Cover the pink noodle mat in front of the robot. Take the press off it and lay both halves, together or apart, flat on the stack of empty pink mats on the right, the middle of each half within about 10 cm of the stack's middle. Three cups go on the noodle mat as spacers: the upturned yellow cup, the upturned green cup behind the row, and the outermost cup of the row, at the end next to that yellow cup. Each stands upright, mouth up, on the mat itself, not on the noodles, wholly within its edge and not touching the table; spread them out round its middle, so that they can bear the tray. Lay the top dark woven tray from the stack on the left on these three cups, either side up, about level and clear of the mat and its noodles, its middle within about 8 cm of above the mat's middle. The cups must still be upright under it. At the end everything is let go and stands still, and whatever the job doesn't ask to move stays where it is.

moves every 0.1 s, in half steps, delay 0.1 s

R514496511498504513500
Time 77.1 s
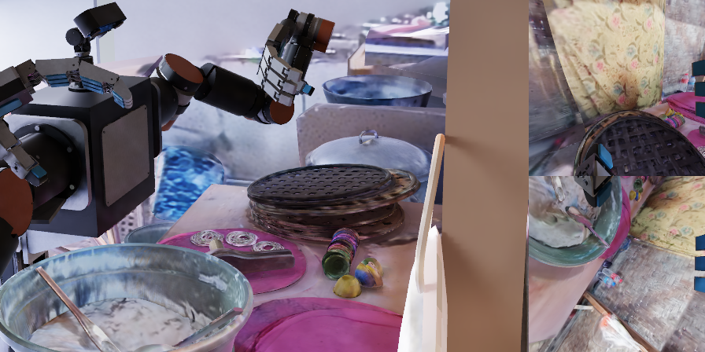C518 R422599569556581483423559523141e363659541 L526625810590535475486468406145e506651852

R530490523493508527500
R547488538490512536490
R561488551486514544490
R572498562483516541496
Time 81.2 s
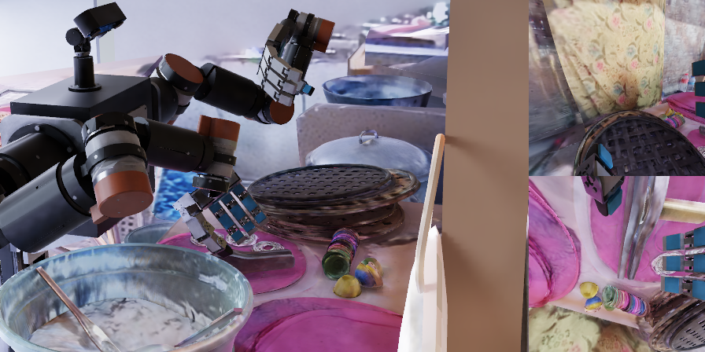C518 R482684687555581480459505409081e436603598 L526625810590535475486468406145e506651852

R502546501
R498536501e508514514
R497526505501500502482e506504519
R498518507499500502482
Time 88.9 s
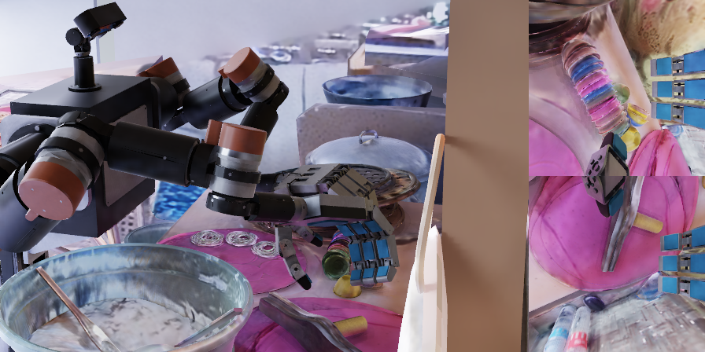C518 R526665600508593464402501479074e427598577 L536685696540591493590459485055e500625786

L492508494e502514501
Le506506507
hold
hold
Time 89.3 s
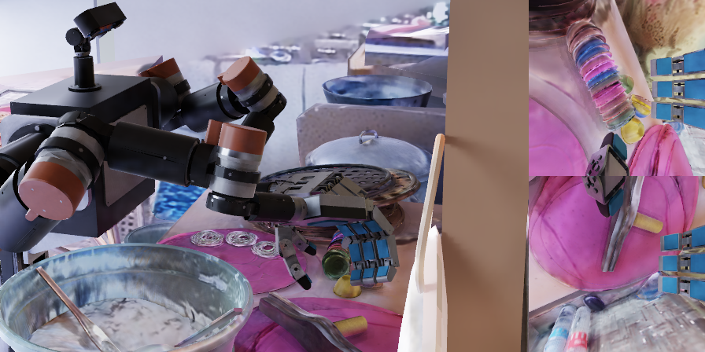C518 R526665600508593464402501479074e427598577 L533688694540591492590459486055e499630784

hold
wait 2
L514496490501500498515
L529492479504498493515
L544488473507494490529
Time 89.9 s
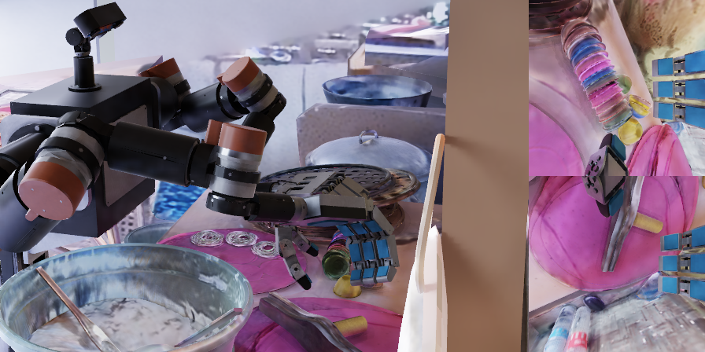C518 R526665600508593464402501479074e427598577 L536687692542591493589458486062e499631783

L551488466509494489524
L542496471507496490525
L533508478504496493518
L519524486503498497509
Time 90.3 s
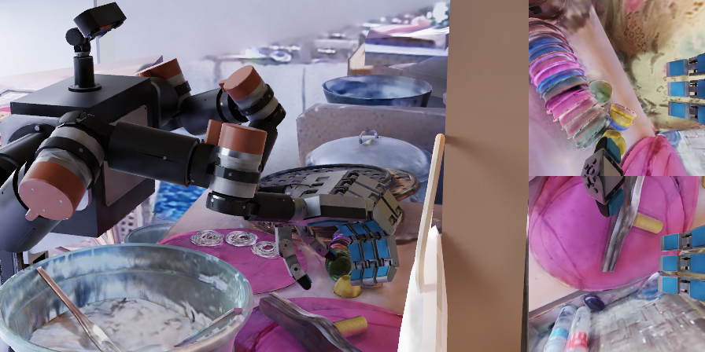C518 R526665600508593464402501479074e427598577 L545685686550587500586451486098e498637782

L505534496
L502534501
L501532502
L499524502
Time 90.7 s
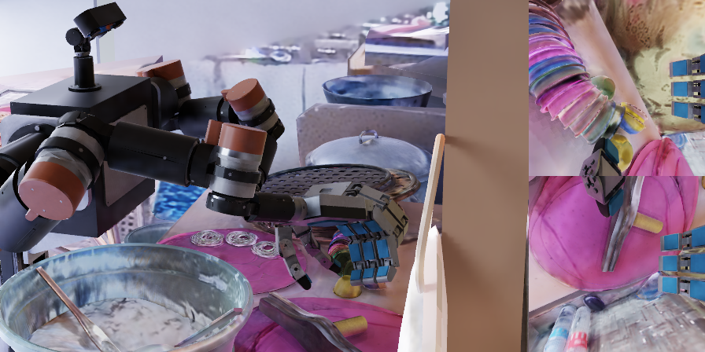C518 R526665600508593464402501479074e427598577 L547691685550586501586450486103e498645783

L499520504
L502514506
L502510506
L502508506
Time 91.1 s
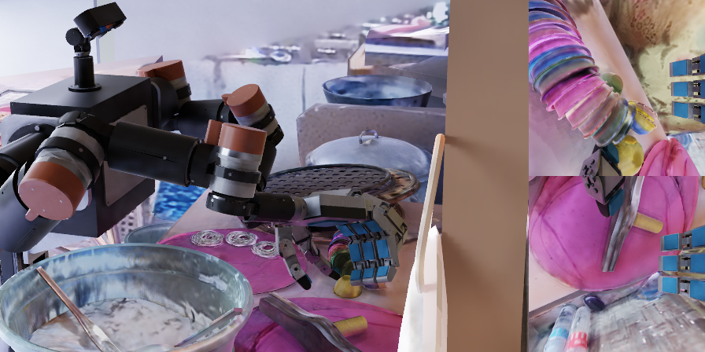C518 R526665600508593464402501479074e427598577 L547695686550586501586450486103e498649783

L501508504
L501506502
L501506502
L500506500
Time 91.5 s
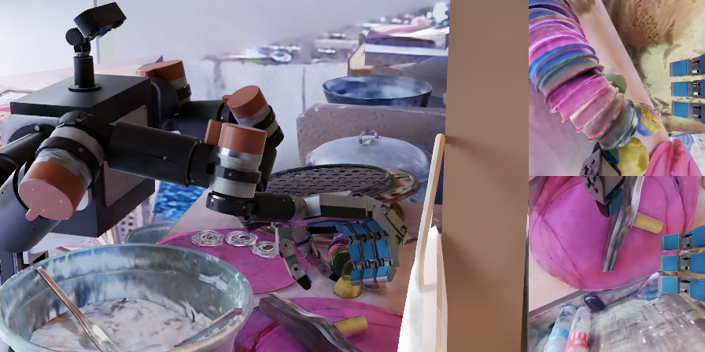C518 R526665600508593464402501479074e427598577 L547697686550586501586450486103e498650783

L499504498
L499502496
L498502494
L498502492
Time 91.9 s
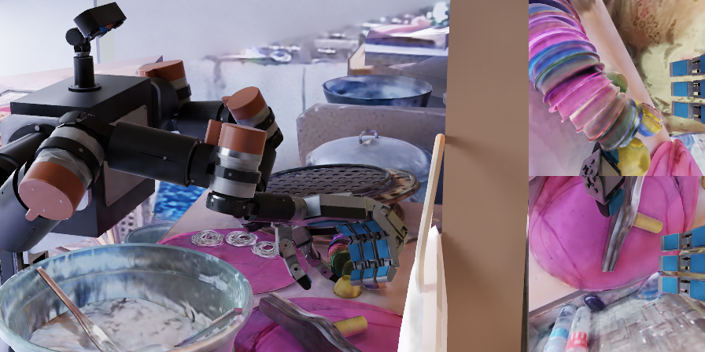C518 R526665600508593464402501479074e427598577 L548697686550586501586450486103e497650783

L497500490
L495498491
L496496493
L496486495
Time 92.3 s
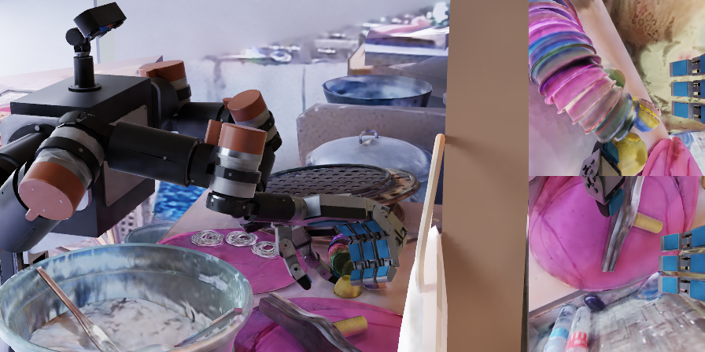C518 R526665600508593464402501479074e427598577 L547697684550586502586450486103e497652783

L496478495
L493470496
L489466497
L480470502495502504478
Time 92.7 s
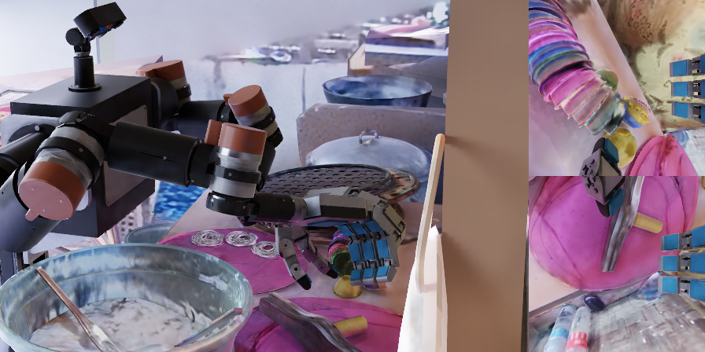C518 R526665600508593464402501479074e427598577 L545692683550586502586450486103e497649783

L473476506492504509478
L469492509495506510486e507460502
L468504511492506509486e503464497
L471516515493504506491
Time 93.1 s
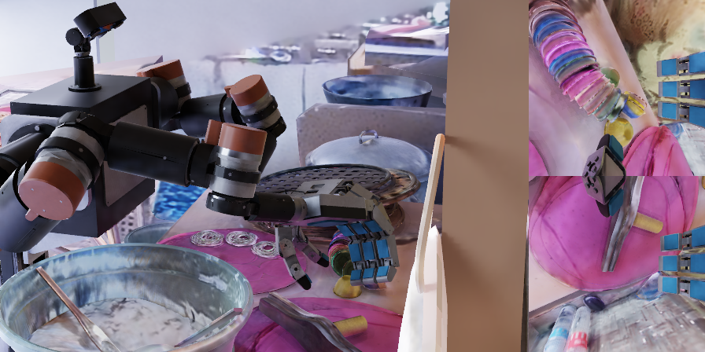C518 R526665600508593464402501479074e427598577 L539689685544589495588455486067e499643784

L473528516496504507495
L482530511498504507494
L492528509499502502500
L501526504
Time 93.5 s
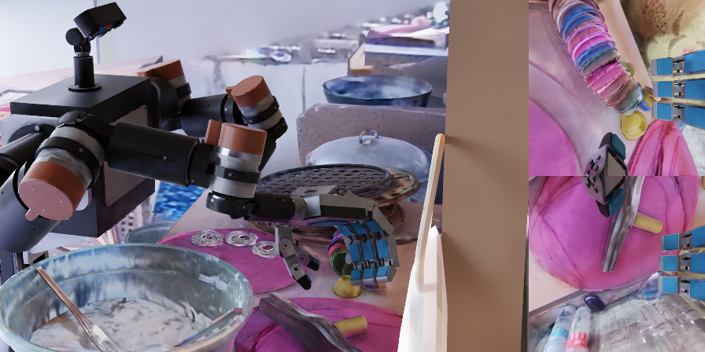C518 R526665600508593464402501479074e427598577 L535694687540591491590459484056e500644785

L506524500e494510493
L506518498e494504493
L504522499
L500514500
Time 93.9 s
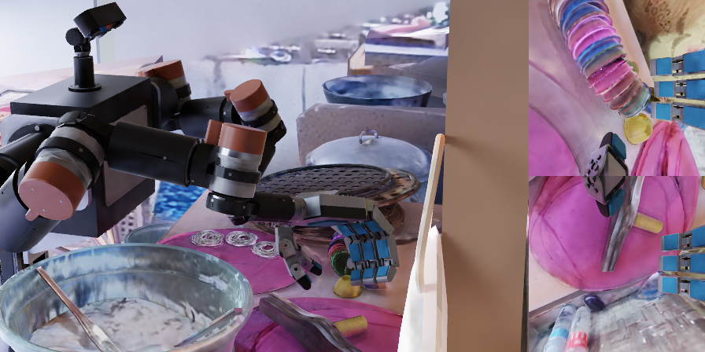C518 R526665600508593464402501479074e427598577 L536698687541591491590458485056e499646785

hold
hold
hold
hold
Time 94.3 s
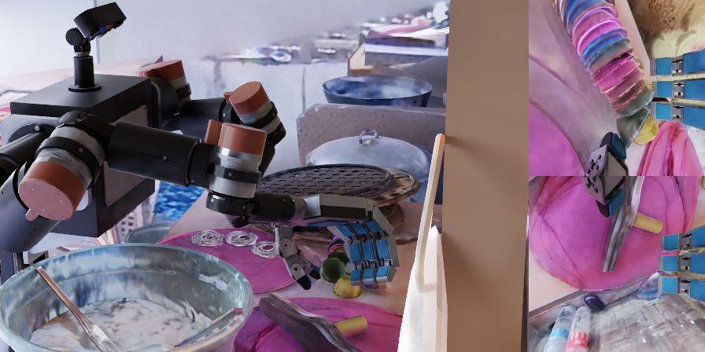C518 R526665600508593464402501479074e427598577 L536699687540591491590459484055e499647785

L501502502504500501500
L503502503510500499500
L506500505513502496500
L504504507517502495500
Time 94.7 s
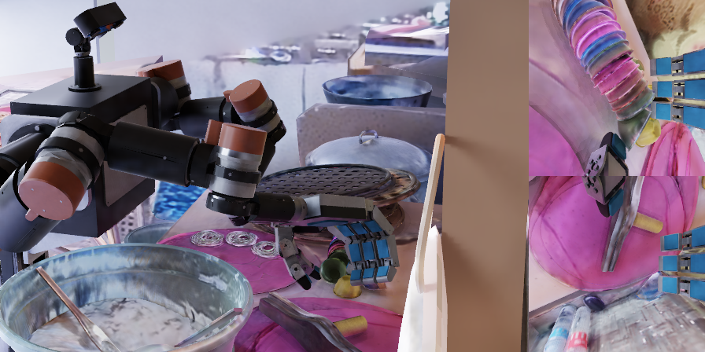C518 R526665600508593464402501479074e427598577 L536699688541591495589459482055e499646785

L504502505513502496495
L504502501510502497495
L502502501508500498493
L501500502504500499493
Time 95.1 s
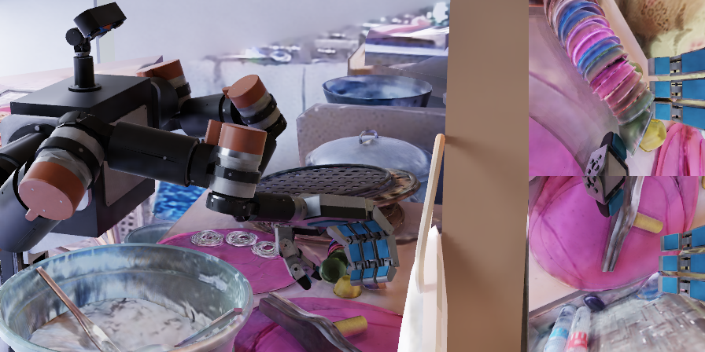C518 R526665600508593464402501479074e427598577 L537700689543590503588458477046e499642784

L500498500
L500496500e504506505
L499492498e504502505
L499488496
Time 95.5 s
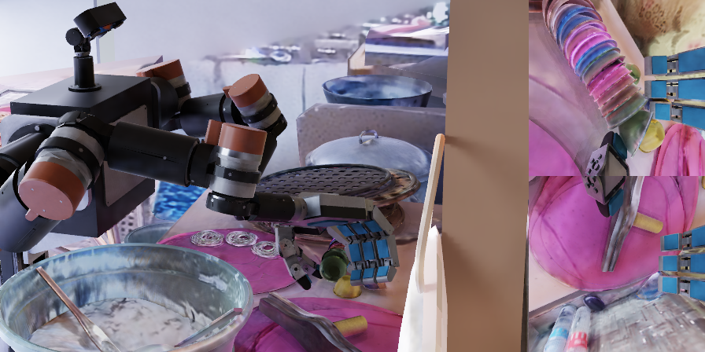C518 R526665600508593464402501479074e427598577 L537699688544590504588458477041e500642785

L496478495500502500500
L494470495498506501500
L491462498494512502500
L487456500492518502500
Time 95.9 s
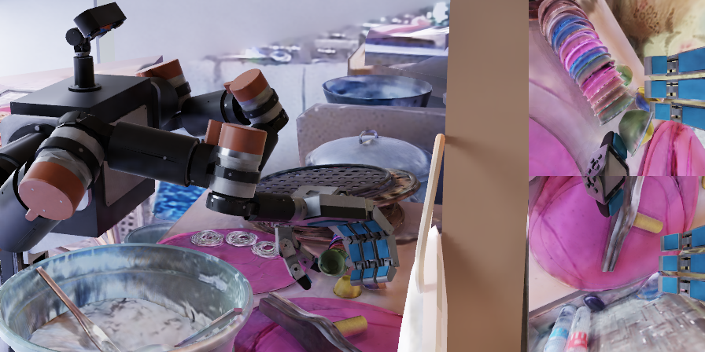C518 R526665600508593464402501479074e427598577 L536694687543590500587458475041e501639786

L490464501492514502500e510460520
L495474504494510502500e505466509
L497488503498506501500
hold
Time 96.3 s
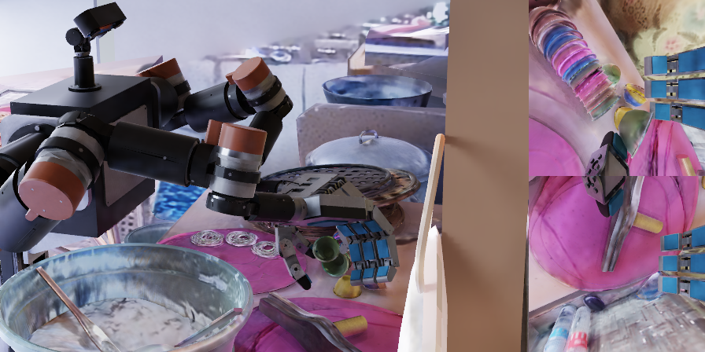C518 R526665600508593464402501479074e427598577 L533687687541591491585458468041e503632790

hold
hold
L471508494499512502500
L442514486493526506500
L415518481490534509500
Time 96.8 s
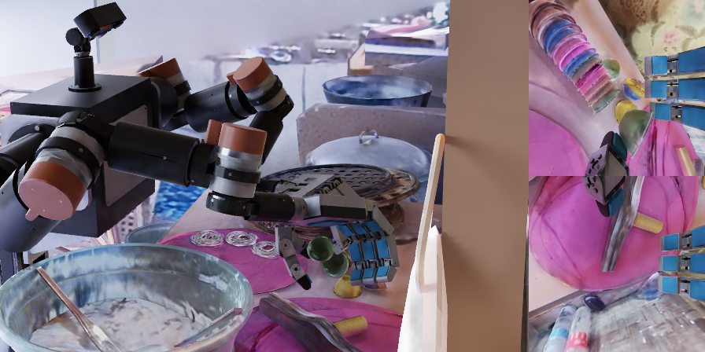C518 R526665600508593464402501479074e427598577 L529687686539591486583459463042e504633791

L396520478489538514500e501510502
L387516483491540519500e499504498
L383510484492540521500
L385506490492538523500
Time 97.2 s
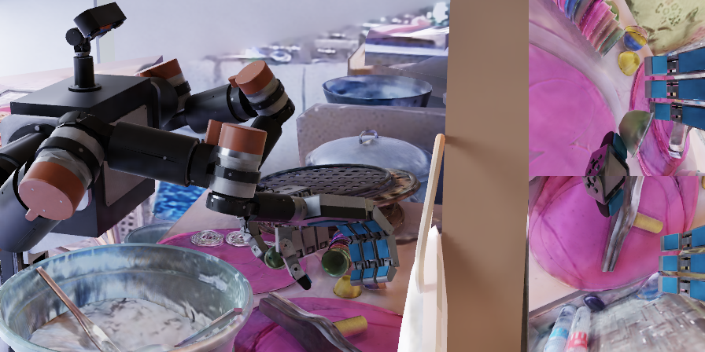C518 R526665600508593464402501479074e427598577 L508690682523593471575464445042e505635793

L381506493493538527500
L386502496495536526500
L387500500497534526500e494512487
L413510501498526521500e491518484
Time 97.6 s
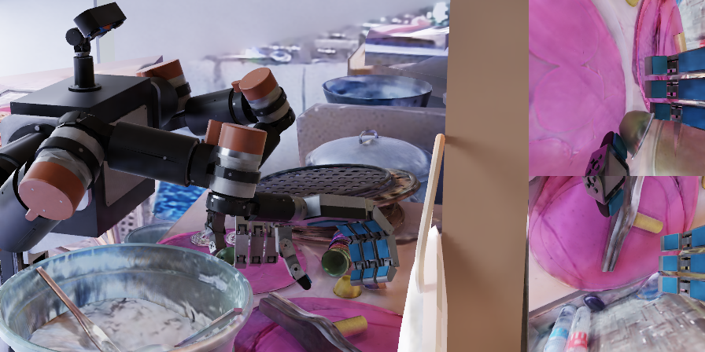C518 R526665600508593464402501479074e427598577 L479691680490592463560476424042e505641794

L442522500498518513500
L469530501500510508500
L492534500
L498526501
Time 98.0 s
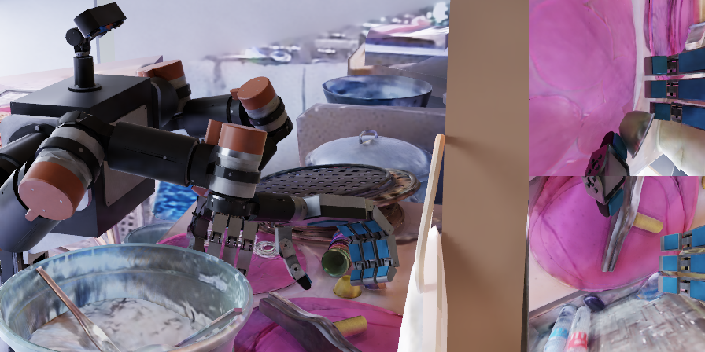C518 R526665600508593464402501479074e427598577 L468695680477590464553480417042e504646792

L500518500
L502510501
L504504505e504516513
L504500505500500500514e505514515
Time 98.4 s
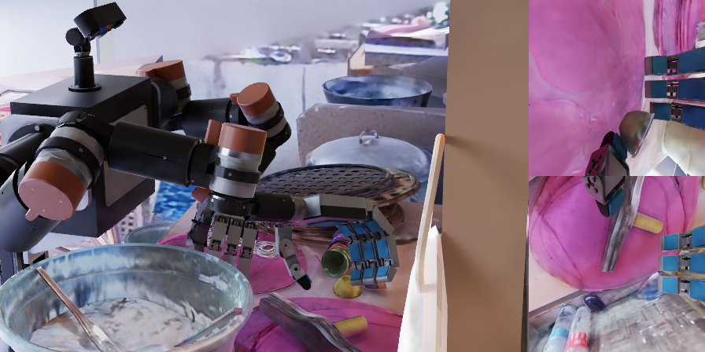C518 R526665600508593464402501479074e427598577 L468699680477591464553481417042e503649792

L504498505498498501514
L499496504500500500514
L499492504500500500511
L501476502500500500505
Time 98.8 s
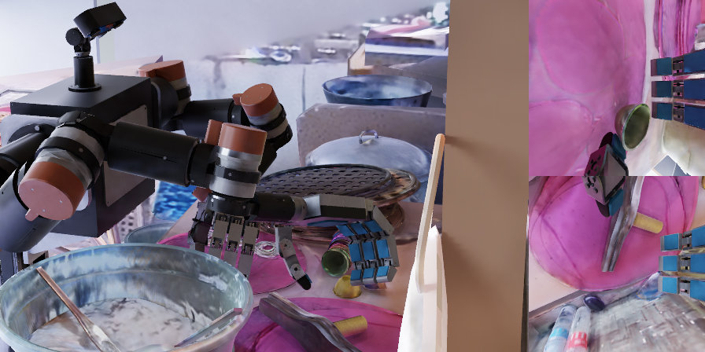C518 R526665600508593464402501479074e427598577 L468699681477590464553480417055e504651794

L500462500
L502452499
L500450500
L500472500
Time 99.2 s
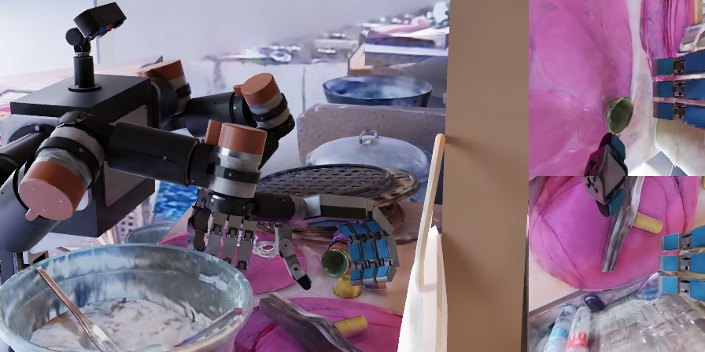C518 R526665600508593464402501479074e427598577 L468690682477590464553481417059e505644795

L500492500e498484492
Le498490492
hold
hold
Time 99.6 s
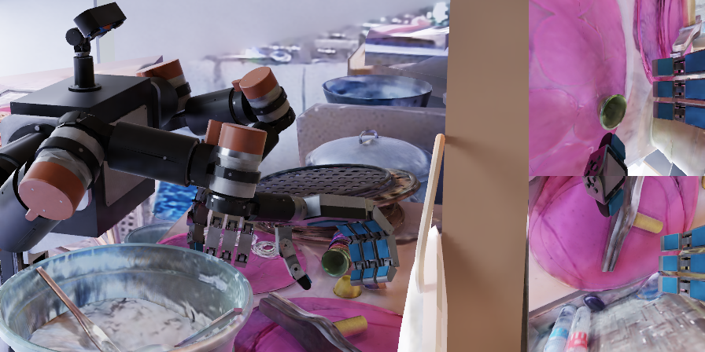C518 R526665600508593464402501479074e427598577 L468688681477590464553480417059e505640794

hold
L535496498503492497500
L568490497506484492500
L596486499508474491500
L611486503510468491500
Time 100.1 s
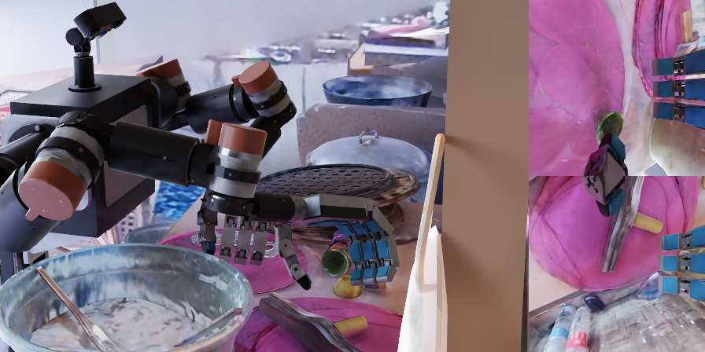C518 R526665600508593464402501479074e427598577 L475687681481592465557481420059e506637795

L613486509514466492500e489424491
L611488515517462493500e483418484
L600486523520462496500
L594482529520464503500
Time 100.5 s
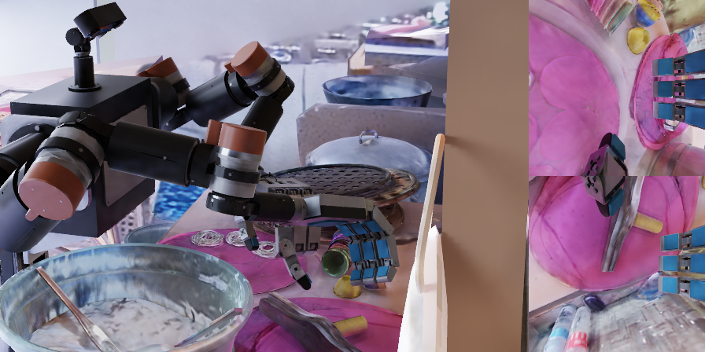C518 R526665600508593464402501479074e427598577 L503685684497597474579487440060e504620794

L579474529521468508496
L569470530522472512500
L562466526518482513500
L555466524517490516500
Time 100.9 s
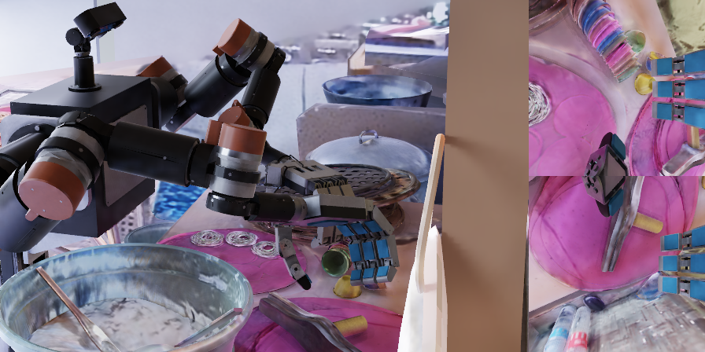C518 R526665600508593464402501479074e427598577 L518681690495599489590500457057e499606794

L549468517517500514500
L545470510514508513500
L541480505510516507500
L535488498509524502500
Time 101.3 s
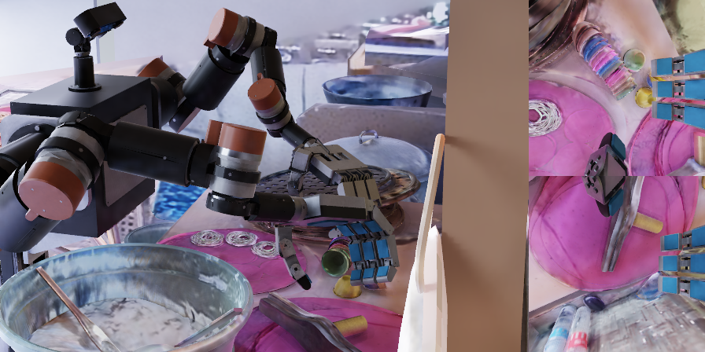C518 R526665600508593464402501479074e427598577 L529675694483598503588517456057e495596797

L531498491507532494500
L528504483505536488500
L524512474501536481500
L520520469498538473495
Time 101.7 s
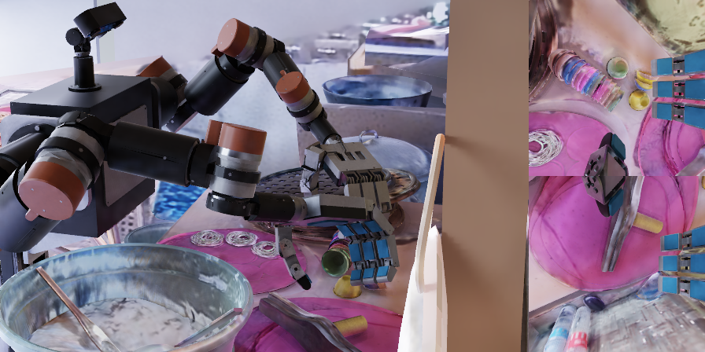C518 R526665600508593464402501479074e427598577 L536674691492599512575514436057e500605798

L510530464497532468495
L509536460495528462500
L501538460496520459500
L498542459498512457500
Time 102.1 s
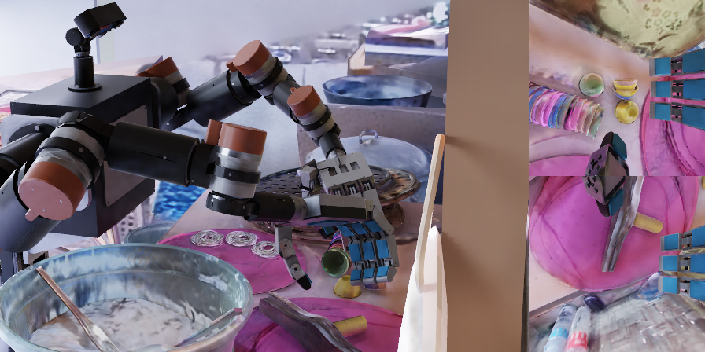C518 R526665600508593464402501479074e427598577 L539681683524597509559493419051e505623797

L495538462501508460500
L495534468502504464500
L496522480500504479500
L495512491500502492500
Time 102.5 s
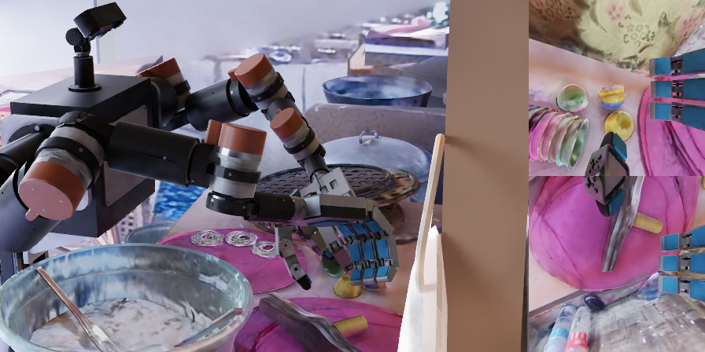C518 R526665600508593464402501479074e427598577 L539688676551585507549477416051e504631793

L499504498e496496495
hold
hold
hold
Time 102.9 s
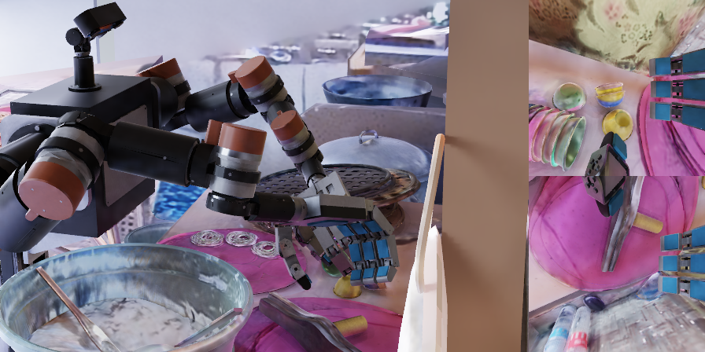C518 R526665600508593464402501479074e427598577 L539689675554584506548476416051e504632792

hold
hold
hold
L504514501500496500500
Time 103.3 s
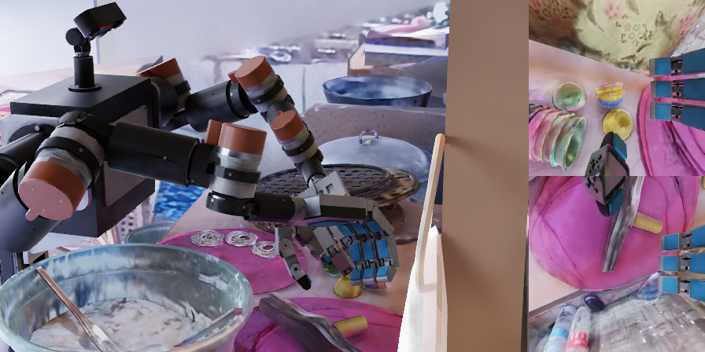C518 R526665600508593464402501479074e427598577 L539689675554584506548476416051e504633792

L511528501500494500500
L511538503500494500500
L509540504500494500500
L502536501
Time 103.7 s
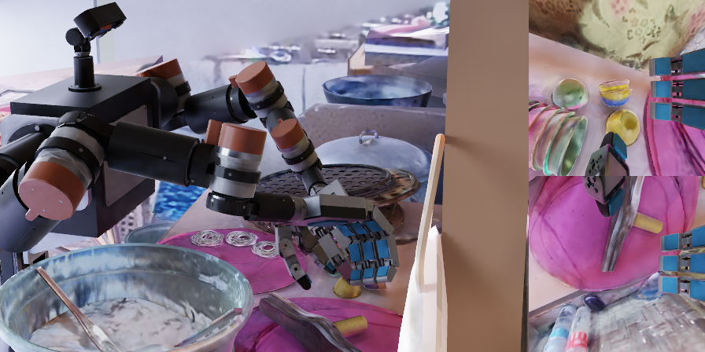C518 R526665600508593464402501479074e427598577 L541694676554584508551475418051e504636791

L500530500
L500520500
L502512499
L503506497500500500489
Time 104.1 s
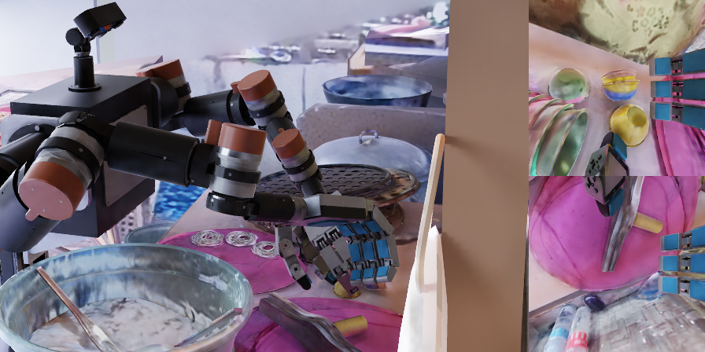C518 R526665600508593464402501479074e427598577 L541701676554584509553475419051e503642791

L501504496500500500489
L501502496500500500490
L501500498500500500488
hold
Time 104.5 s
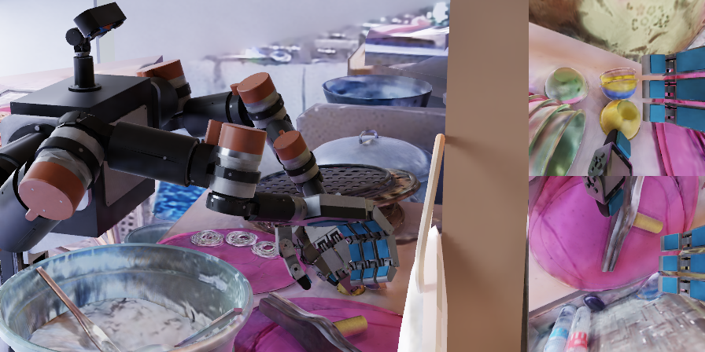C518 R526665600508593464402501479074e427598577 L542701675554584509553475419027e503643790

L500498500
L500490500
L500482500
L500464500
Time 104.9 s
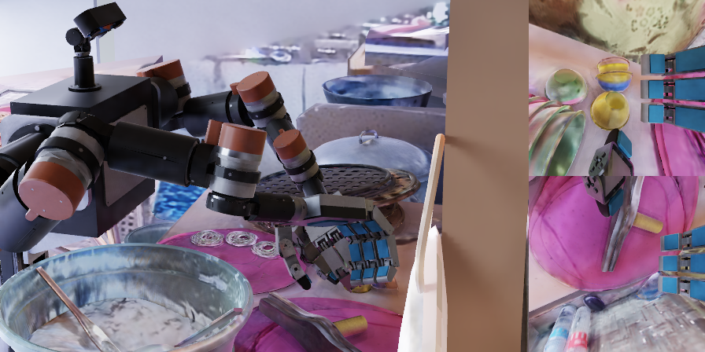C518 R526665600508593464402501479074e427598577 L542701675554584509553475419025e503643790

L502448499
L502446499
L502450499
L502472499
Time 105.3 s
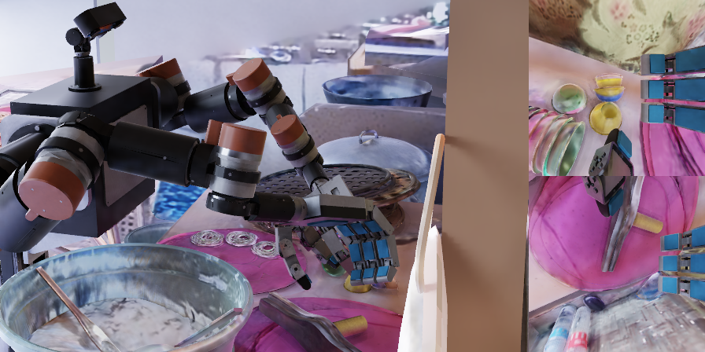C518 R526665600508593464402501479074e427598577 L542690675553584509553476419025e503633790

L502494499
hold
hold
hold
L518496505497494503519
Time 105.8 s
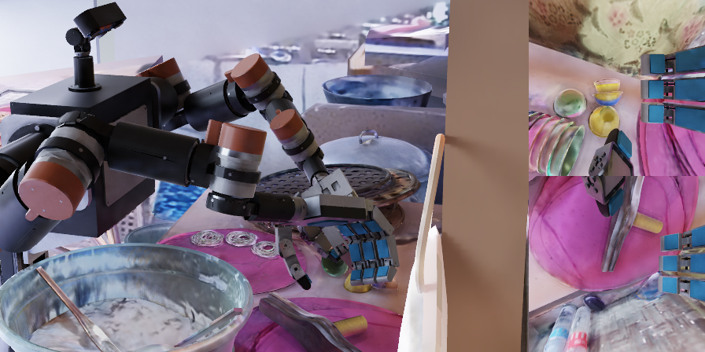C518 R526665600508593464402501479074e427598577 L542688675554584509552475419025e503630790

L536496508493488506519
L553496511490482509536
L564494512487478512530
L560498514486480510539
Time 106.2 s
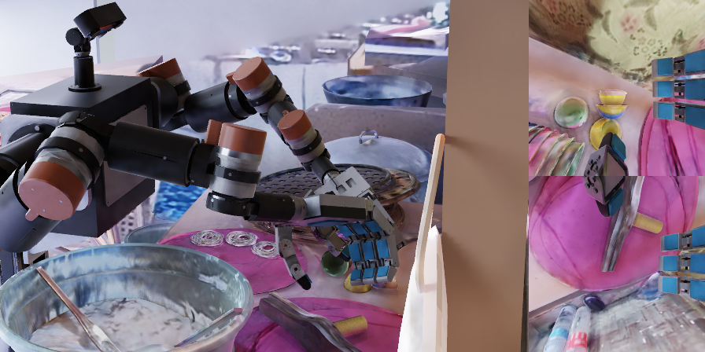C518 R526665600508593464402501479074e427598577 L551687677548587509562474426064e504633791

L552504514490484507528
L534516511493490506512
L519524507497494503500
L510524505
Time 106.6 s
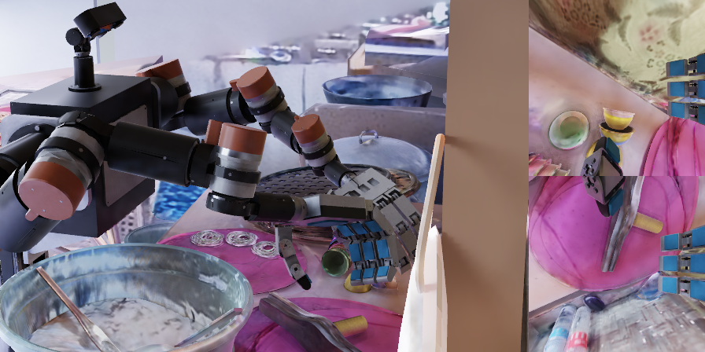C518 R526665600508593464402501479074e427598577 L561688679542590508571472435095e504640791

L503524503
L498518499
L495512497
L494506493
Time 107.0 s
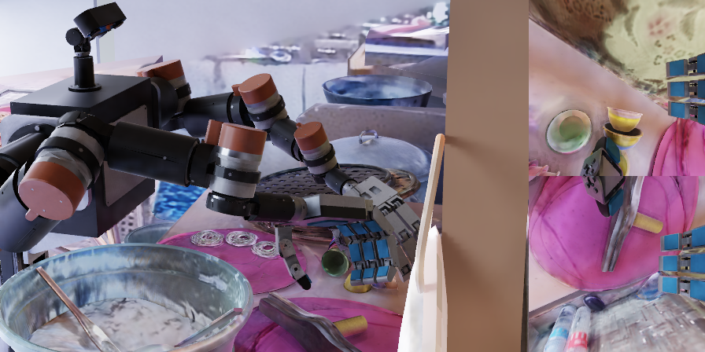C518 R526665600508593464402501479075e427598577 L561693680542590508572473436095e503644791

L492502488
L487500485
L485500484
L486500481
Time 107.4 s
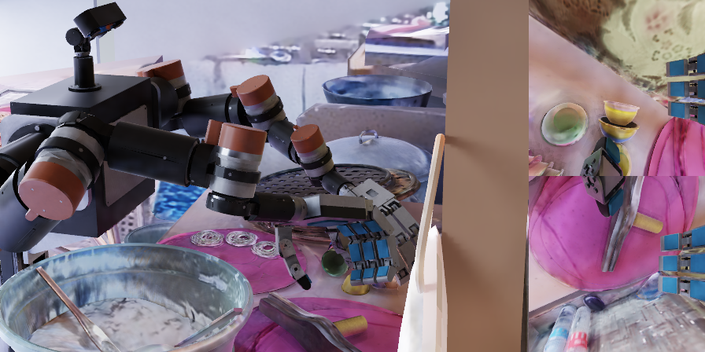C518 R526665600508593464402501479075e427598577 L560693678542590508572473436096e502645789

L486500479
L487494483
L488486487
L489474499501502502500
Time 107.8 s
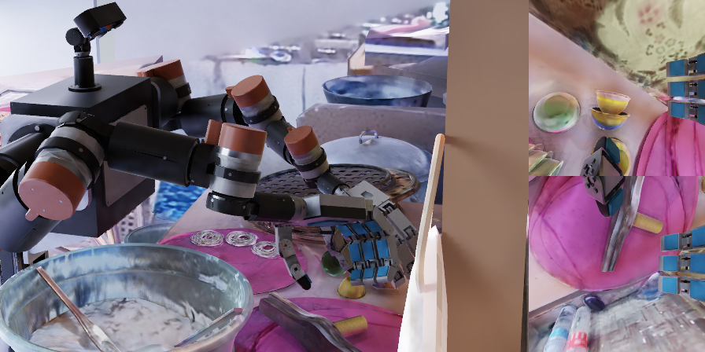C518 R526665600508593464402501479075e427598577 L556692673542591508572473436096e501643786

L491464511503506503500
L478464525506510505481
L464468533506514507480
L455490517509516502483
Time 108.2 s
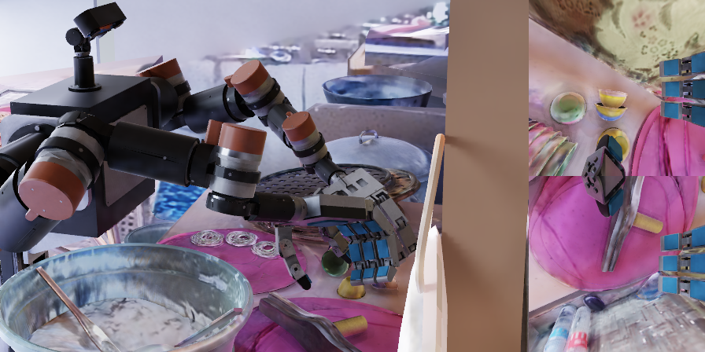C518 R526665600508593464402501479075e427598577 L551686676539592508568477431076e502633789

L447512497512514499483
L456522486512510497500
L472526481508508493500
L486516489505504496500
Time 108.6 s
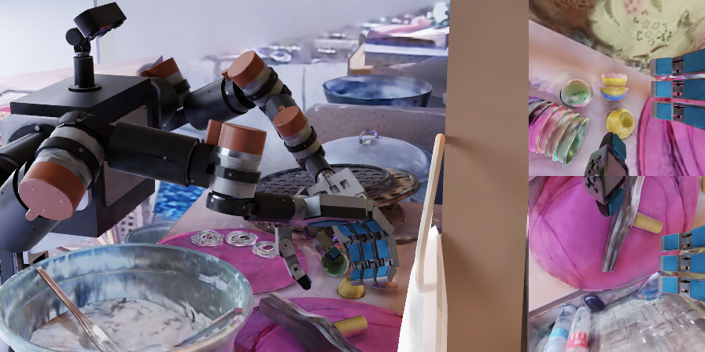C518 R526665600508593464402501479075e427598577 L541688676541591512561482423055e502627789

L498504499
hold
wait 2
L507514502501502498500
L514526504
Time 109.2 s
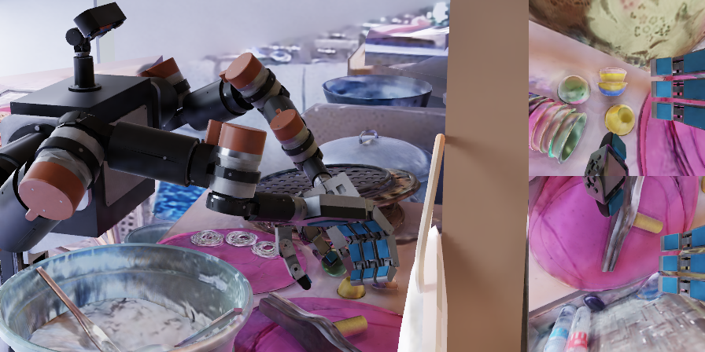C518 R526665600508593464402501479075e427598577 L541690675542590513560483422055e501628787

L516534506503502497500
L516540506505504496500
L509538504
L504532501
